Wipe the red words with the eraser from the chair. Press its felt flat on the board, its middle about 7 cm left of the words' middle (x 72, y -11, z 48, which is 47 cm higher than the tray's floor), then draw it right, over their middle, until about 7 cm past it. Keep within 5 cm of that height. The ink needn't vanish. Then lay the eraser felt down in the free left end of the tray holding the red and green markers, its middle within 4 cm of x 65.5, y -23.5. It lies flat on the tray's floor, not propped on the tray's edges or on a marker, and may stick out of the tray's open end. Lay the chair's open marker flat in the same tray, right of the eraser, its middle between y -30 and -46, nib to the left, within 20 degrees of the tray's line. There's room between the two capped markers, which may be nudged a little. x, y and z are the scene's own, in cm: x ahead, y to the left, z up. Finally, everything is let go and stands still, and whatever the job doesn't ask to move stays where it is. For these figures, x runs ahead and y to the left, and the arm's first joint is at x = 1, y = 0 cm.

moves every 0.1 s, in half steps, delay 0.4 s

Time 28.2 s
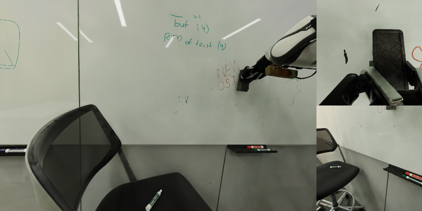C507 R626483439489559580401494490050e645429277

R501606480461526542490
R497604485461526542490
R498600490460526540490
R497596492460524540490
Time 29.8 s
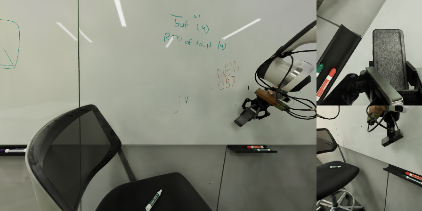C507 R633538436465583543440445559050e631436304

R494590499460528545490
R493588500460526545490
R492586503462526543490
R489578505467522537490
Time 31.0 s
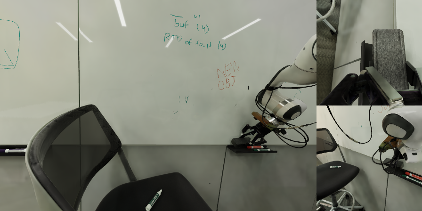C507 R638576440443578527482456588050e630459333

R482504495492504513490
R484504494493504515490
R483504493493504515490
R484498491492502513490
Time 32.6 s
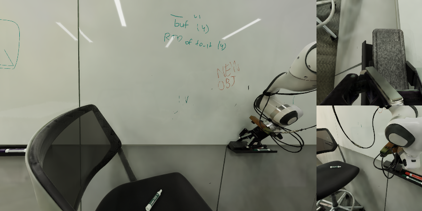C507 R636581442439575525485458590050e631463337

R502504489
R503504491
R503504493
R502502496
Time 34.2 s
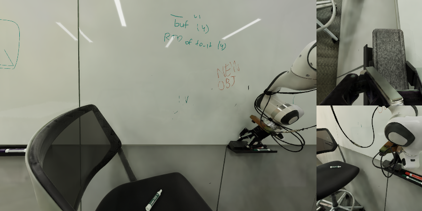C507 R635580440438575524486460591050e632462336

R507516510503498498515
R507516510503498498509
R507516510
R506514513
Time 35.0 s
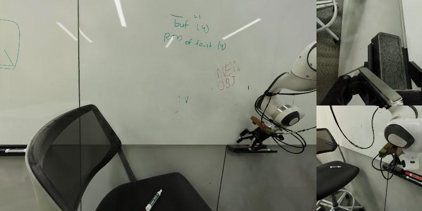C507 R636583439438575523485460590065e632463337

R498496504
R503462486
R504428468
R506394452
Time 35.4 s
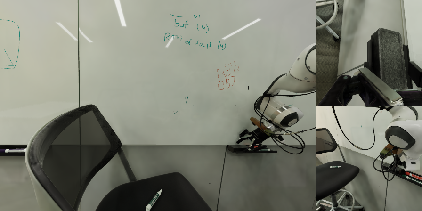C507 R636583440439576523484459590065e632464337

R506366435
R502390433
R493426437
R490464444494500502500
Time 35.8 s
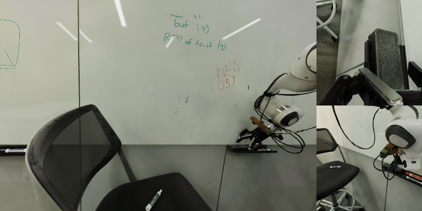C507 R637579441439575525485458589065e633462335

R490492451491500501500
R493502459492498498500
R495500465492498498500
R495492472494500499500
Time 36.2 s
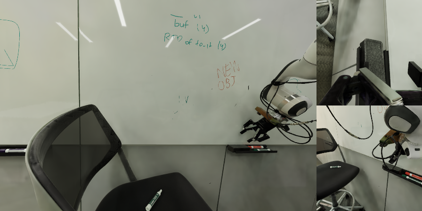C507 R638565438439574528486455588065e633454329

R496486481
R498486490
R499492496
hold
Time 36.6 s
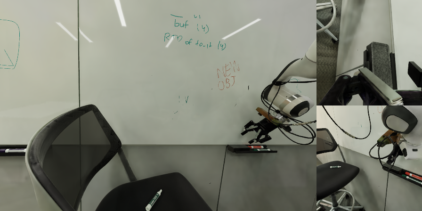C507 R637567434439575525485458590065e633452327

R502504503
R502506503
R502506506
R502506506
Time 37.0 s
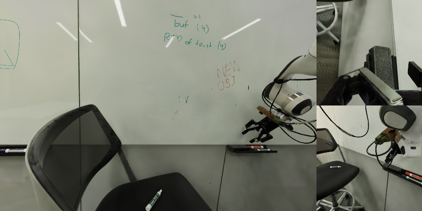C507 R637565432439575525486458590065e633450326

R502506506
R502506506
R502506506
R502506506
R488510504498496497500e495508506
R453524499490490492500e480512509
R396546490483482485500e457518512
R332568478474472477500e430526515
R276588465471462464500e403534514
R237602446471456454500e379542508
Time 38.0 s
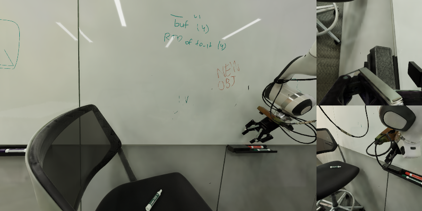C507 R636566431439576523484460590065e631451326

R306578462482468464500e407534506
R297578449486466459500e398538497
R286580429491460455500e393542486
R248582402497454451500e379546472
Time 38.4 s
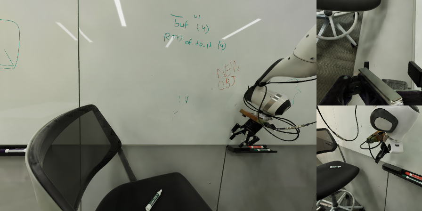C507 R607576425448586501464477590065e622453326

R303562427502466464500e405538476
R285564408511464466500e399542463
R286562391514460468500e400544455
R271560366520456469500e400544443
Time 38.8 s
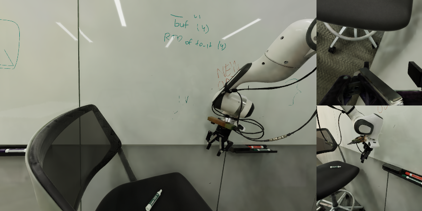C507 R572588413471595486442494581065e605458324

R328544400515468480500e426536456
R336540392517470486500e430536451
R360536400516472489500e442532455
R376530406516474491500e451528461
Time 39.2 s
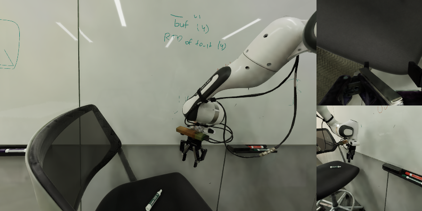C507 R537597395491599489426501567065e590463317

R406522427511482495500e464524469
R447516459506490498500e479516483
R483508493
R504504512
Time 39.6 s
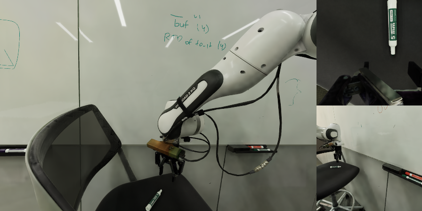C507 R511602376499600497416501554065e580467309

R509502516
R506502513
R503502508
R499504503
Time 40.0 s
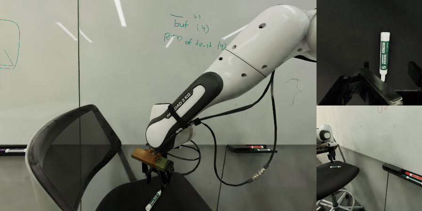C507 R504604370500600500414500551065e576469305

hold
R499504498
hold
hold
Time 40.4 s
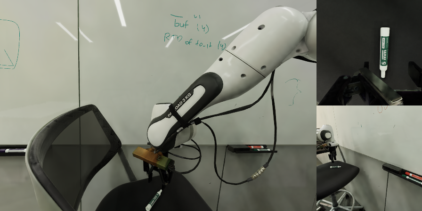C507 R505603372500600500414500551065e576469306

hold
hold
hold
hold
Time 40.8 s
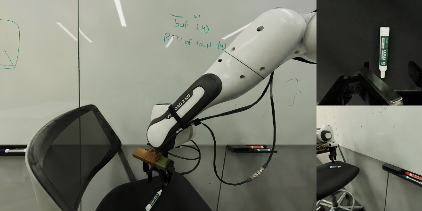C507 R505604372500600500414500551065e576470306

hold
hold
R501520497499500498494
R499540498499502498494
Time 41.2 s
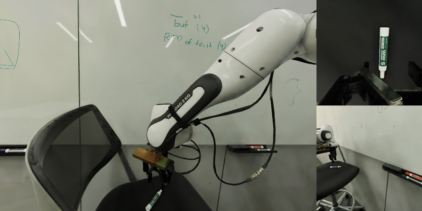C507 R505604372500600500414500550065e576470306

R499560498499502498488
R497568502500502500493
R492558506501502502494
R490550510502504503495
R485540510503504505495
R485534510503504505500
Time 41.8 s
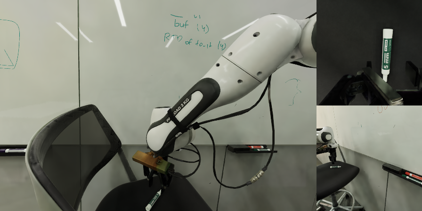C507 R506610370502600498413502550051e575473307

R486528507503504505500
R486520507503504505500
R487520506503504505500
R487520506503504505500
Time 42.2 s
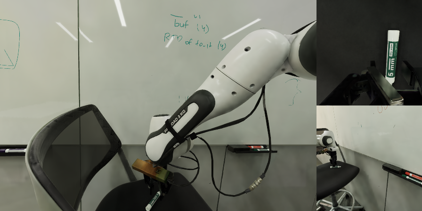C507 R506616371502600498413503550046e573478308

R487522506502506506500
R489524505502506506500
R489520505502506506500
R489514505503506505500
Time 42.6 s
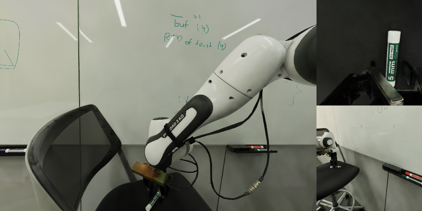C507 R506619371503600498413503550046e573480309

R487508506503504505500
R486506505503504505500
R488504504503504505500
R490504502503506505500
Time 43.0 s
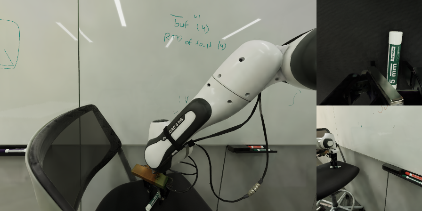C507 R506621371503600498413503550046e572481310

R492504503503506505500
R496504501
hold
hold
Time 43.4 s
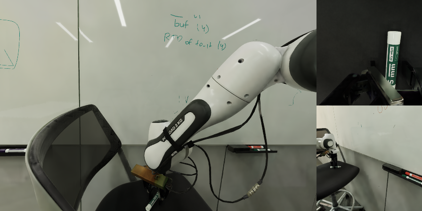C507 R505622372502600499413502550046e572482310

hold
R503498498
R504498499
R506498501
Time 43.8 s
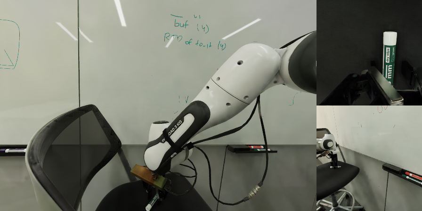C507 R504622372500600500414500552046e572483310

R506498501
R506498501
R504498499
R504498499
R503498498
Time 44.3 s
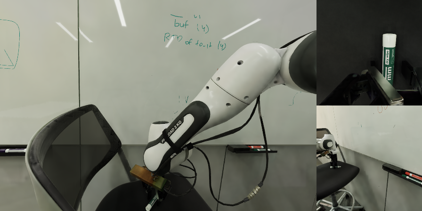C507 R504622372500600500415500552046e572483309

R503498498497498499460
R503498498497498499460
R503498498497498499460
R505500497497498499467
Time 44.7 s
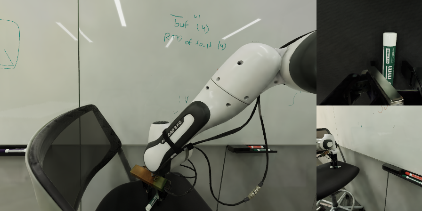C507 R504622372500600500415500552046e571483309

R507502495497498499477
R507502495497498499483
R507502495497498499483
R505502497497500499483
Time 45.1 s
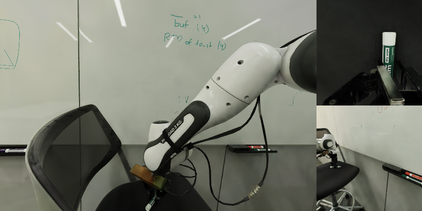C507 R503622372499600501415499552018e571482309

R504502495
R502502496
R502502496
hold
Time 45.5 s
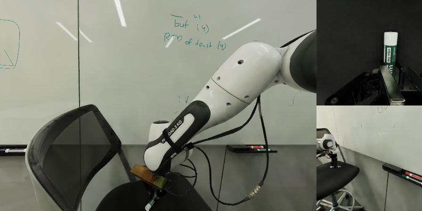C507 R504622372500600501414499552018e572482309

R504454499499498498490
R510406500499496498490
R534370513504484499490
R555344527509472499490
R587342537513462498490
R575384528510470498490
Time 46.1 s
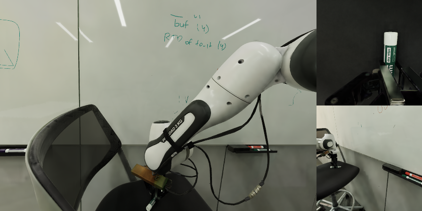C507 R505620371500600499414501551018e573479309

R585394528510466498490
R590398532513460498490
R602388542518454497490
R607378550519450499490
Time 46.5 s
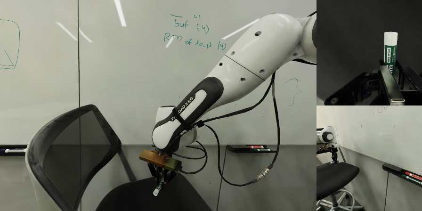C507 R513602376500600501408499539018e580467307

R610372553521450502490
R600388550521454502490
R591406544520458501490
R582424541519460499490
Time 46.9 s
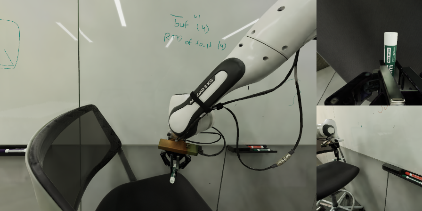C507 R528590380502600504402501519018e590455306

R576442543519462499490
R576452547519462499490
R573460549518466497490
R575466553519466496490
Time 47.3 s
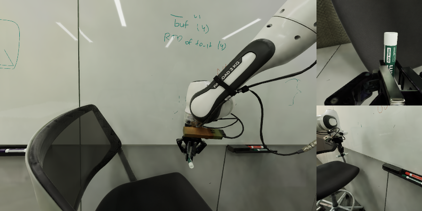C507 R544577386501600509400501497018e601445303

R576470554519466496490
R571474553519468496490
R572474555519468496490
R573474556518466495490
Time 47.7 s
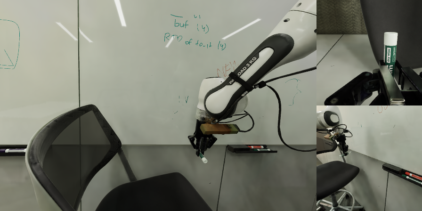C507 R557574390501599513402504480018e608441302

R568474555518468495490
R570474556519468496490
R573472556519466496490
R569472554519468496490
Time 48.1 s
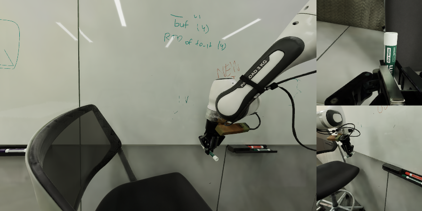C507 R570574395502599517406508466018e613439302

R573472556518468495490
R574472558520466494490
R569472557520468494490
R571472558520466494490
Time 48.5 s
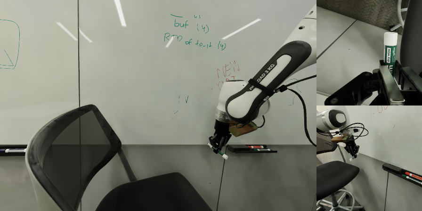C507 R582574400503598521413513452018e617438303

R573472559520466494490
R569472557518468495490
R571472558518468495490
R570472559518466495490
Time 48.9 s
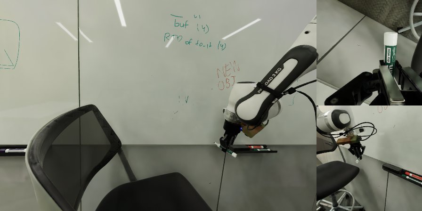C507 R595573405503597525422518440018e621438304

R563472556519468496490
R564474558519468496490
R567474561519468496490
R563476559518470497490
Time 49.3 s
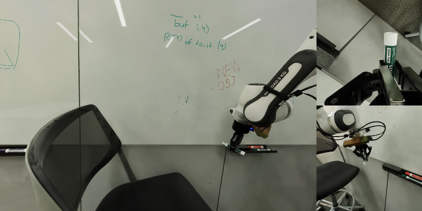C507 R608573410503596529433524429018e625438306

R568476563518468495490
R572478565518468495490
R568480567518470495490
R573484571520470494490
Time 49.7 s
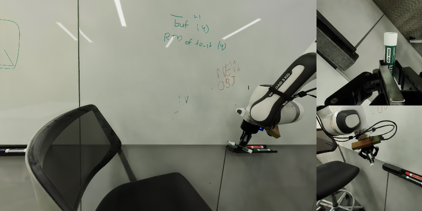C507 R620572414500594533446528421018e630438308

R575486577520470494490
R569488579520472494490
R572488584520472494490
R576490586519472492490
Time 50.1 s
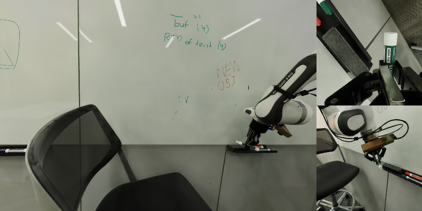C507 R632571418498593536460533414018e637438309

R563490580518476495490
R568492584520478494490
R570494588520476494490
R553494580518482495490
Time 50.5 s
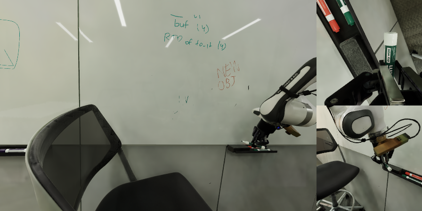C507 R644571422495592540475537411018e645440311

R560496583519480492490
R564498585520478491490
R571498589521476488490
R581500592521476488490
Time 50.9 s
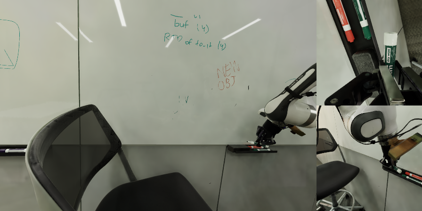C507 R654572427494590542488541410018e653443314

R561498582519482492490
R553504580517484493490
R543506577517486493490
R541506576517486493490
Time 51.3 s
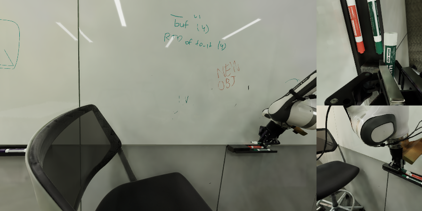C507 R663573433493589545501545411018e660447316

R532502568515492494490
R524506563515496497490
R517508559513498498490
R513508557513498498490
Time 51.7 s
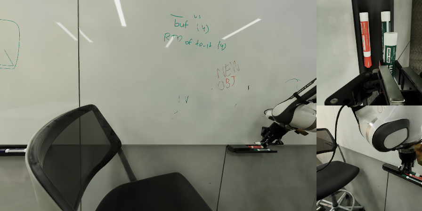C507 R670575438492588547510548413018e667451319

R513508557512500496490
R512508555512500496490
R512508555512500496490
R513508554512500496490
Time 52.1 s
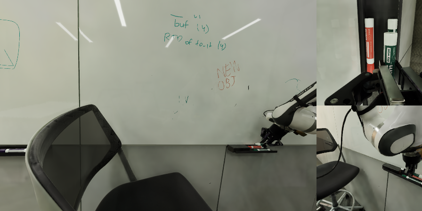C507 R672578441491587548512549413018e670455321

R516508552511500495490
R516504547511502495490
R516500545511502495490
R514496541511502495490
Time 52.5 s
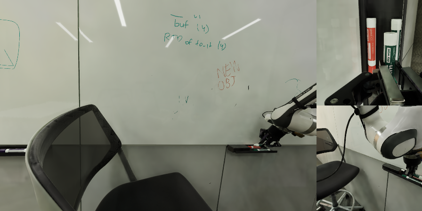C507 R671580443490587548512549414018e671457322

R516492540511502495490
R516492540511502495490
R515492539511502495490
R510496532508502497490
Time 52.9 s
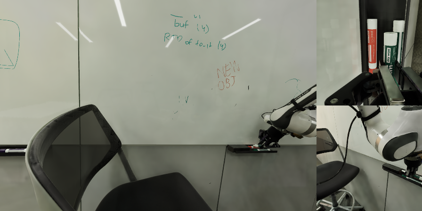C507 R672581444490587548513549414018e671459324

R506500523
R502500513
R502498506
hold
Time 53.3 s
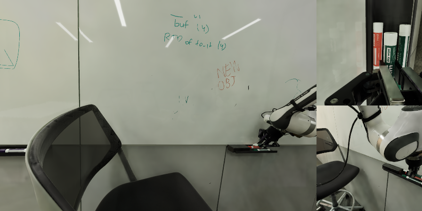C507 R673580447492585551514552416018e671460325

R501496497
R499498496
R498498494
R498498494
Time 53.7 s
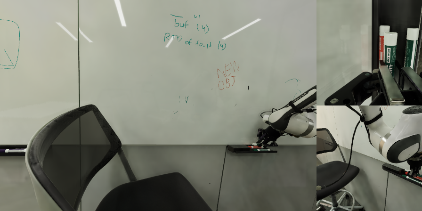C507 R674581449492585553513553416018e672461326

R498498494
R498498494
R498498494
R498498494
R499504496
R499512498
R497518499
R498522504
R497528507
R497530509
R499524513
R502516513
